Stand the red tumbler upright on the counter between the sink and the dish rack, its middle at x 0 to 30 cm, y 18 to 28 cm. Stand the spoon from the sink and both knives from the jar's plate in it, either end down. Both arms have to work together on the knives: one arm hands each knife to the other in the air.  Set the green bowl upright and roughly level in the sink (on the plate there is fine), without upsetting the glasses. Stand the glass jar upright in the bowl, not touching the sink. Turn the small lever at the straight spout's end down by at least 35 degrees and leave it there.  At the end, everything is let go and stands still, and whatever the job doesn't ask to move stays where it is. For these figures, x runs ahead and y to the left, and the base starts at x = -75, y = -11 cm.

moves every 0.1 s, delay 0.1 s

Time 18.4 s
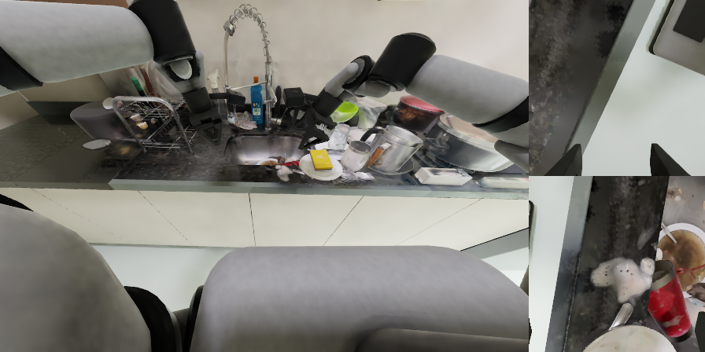C547 R524561348454588513485478596089e610528282 L465562343512599506539500408036e421506266

B519495500
B519495500
B519495500
B519496500
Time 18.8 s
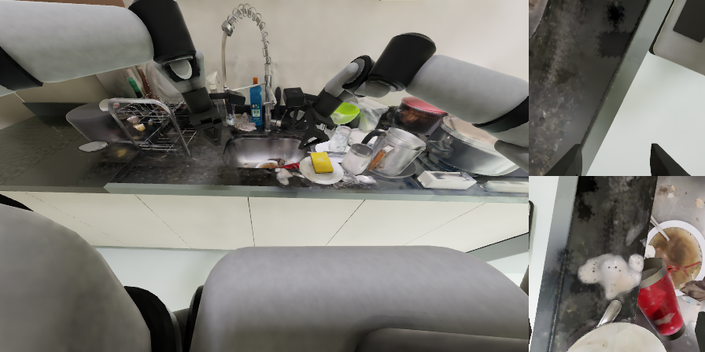C546 R527560348455588513487478597089e612527281 L468560344512599506538500408036e423504267

B519496500
B519496500
B519496500
B519495500
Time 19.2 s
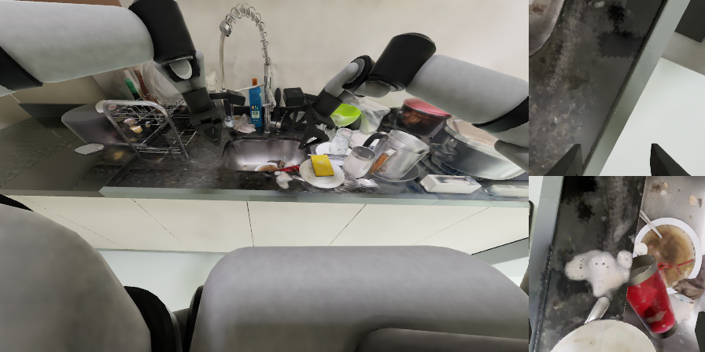C547 R525563348455588513487478597089e610530280 L466563343512599506538500408036e421507267

B519495500
B520495500
B520496500
B520496500
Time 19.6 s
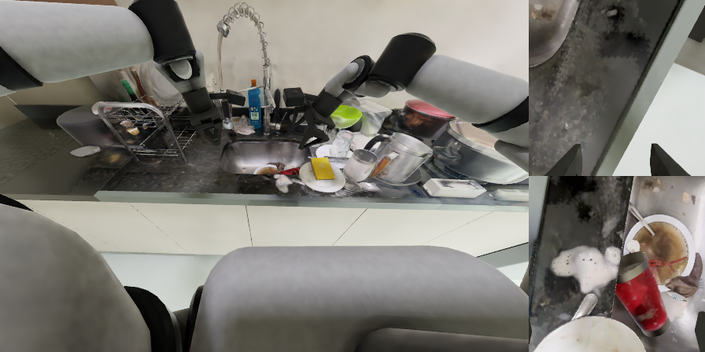C547 R521565350454588513486478597089e606532283 L461566345512599506539500408036e417510268

B519496500
B519496500
B519495500
B519495500
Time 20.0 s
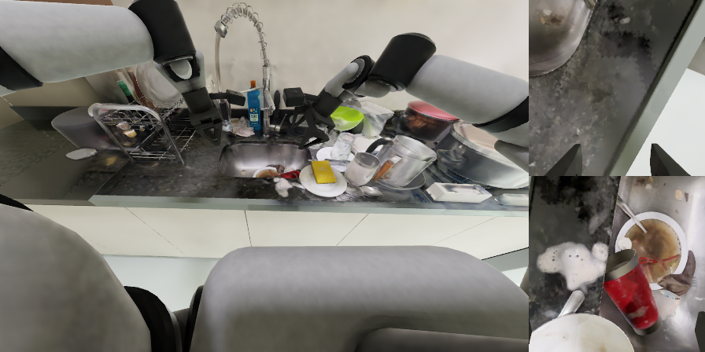C546 R523562349454588513486478597089e608529282 L464562345512599506538500408036e420507268

B519495500
B519496500
B519496500
B519496500
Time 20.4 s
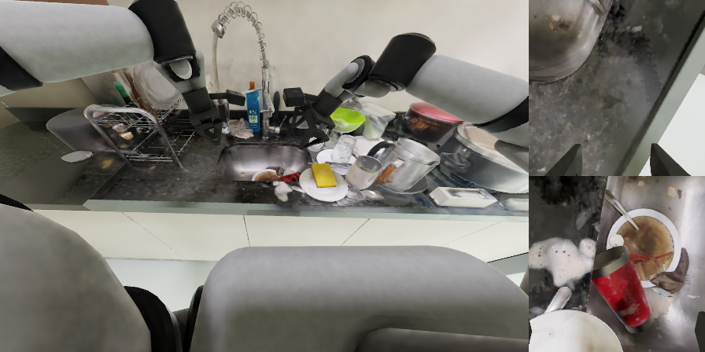C546 R527561348455588513487478597089e612528281 L468562344512599506538500408036e423506267

B519496500
B519495500
B519495500
B519495500
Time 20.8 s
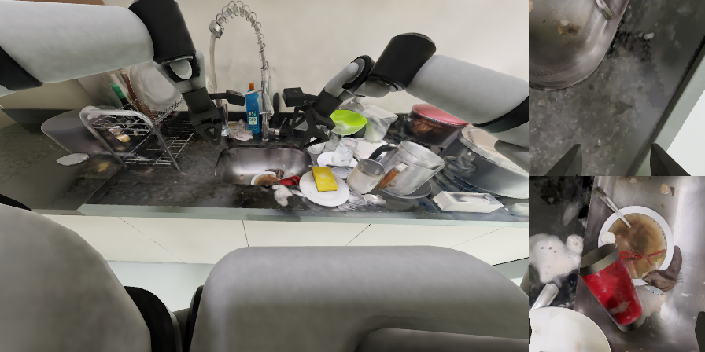C547 R524561351454588513485478596089e610527285 L464561345512599506540500408036e421505268

B520496500
B520496500
B520496500
B519496500
